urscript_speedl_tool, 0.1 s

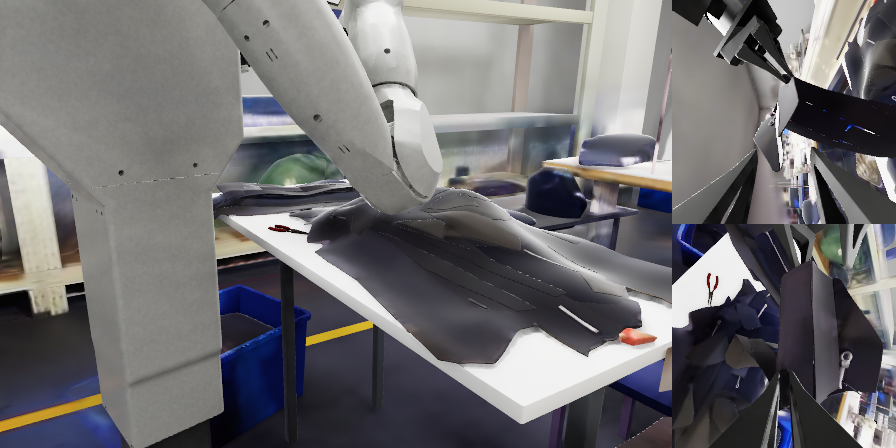R 40 -80 1119, -7 68 73, 31 -68 67, 9. L -46 -82 1216, 92 0 -40, -1 100 -2, 49. Camera 359, 0 26 96, 100 0 0

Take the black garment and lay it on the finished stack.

speedl(in_tool([0.000, 0.000, 0.000, 0.00, 0.00, 0.00]), a=5) # right
rq_move(255) # right
speedl(in_tool([0.005, -0.013, 0.019, 0.00, 0.00, 0.00]), a=5) # left
rq_move(112) # left
